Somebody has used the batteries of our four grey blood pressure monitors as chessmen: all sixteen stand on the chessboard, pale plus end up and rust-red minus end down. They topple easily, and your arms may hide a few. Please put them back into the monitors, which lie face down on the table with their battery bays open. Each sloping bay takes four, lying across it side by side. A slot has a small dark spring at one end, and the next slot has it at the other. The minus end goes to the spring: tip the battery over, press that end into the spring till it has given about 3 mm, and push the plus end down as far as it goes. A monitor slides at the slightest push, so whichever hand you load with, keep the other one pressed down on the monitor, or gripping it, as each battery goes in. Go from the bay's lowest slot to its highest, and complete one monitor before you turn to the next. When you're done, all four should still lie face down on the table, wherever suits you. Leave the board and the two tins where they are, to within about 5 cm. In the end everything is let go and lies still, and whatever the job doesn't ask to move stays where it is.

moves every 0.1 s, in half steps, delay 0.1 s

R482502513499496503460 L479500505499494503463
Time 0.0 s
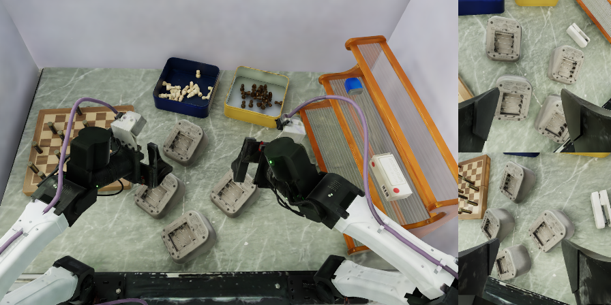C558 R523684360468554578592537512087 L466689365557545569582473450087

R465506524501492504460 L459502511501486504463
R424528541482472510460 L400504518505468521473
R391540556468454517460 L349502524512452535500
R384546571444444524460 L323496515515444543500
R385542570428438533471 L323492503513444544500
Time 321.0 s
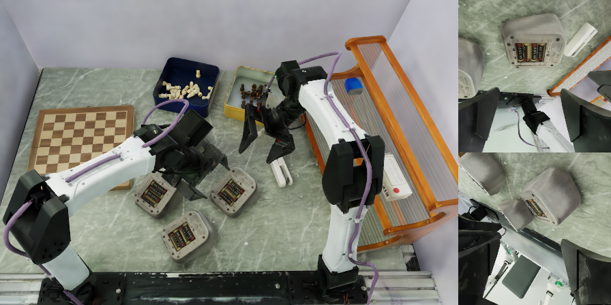C558 R527703378447583486584554499086 L501707360536591522562459567086

done
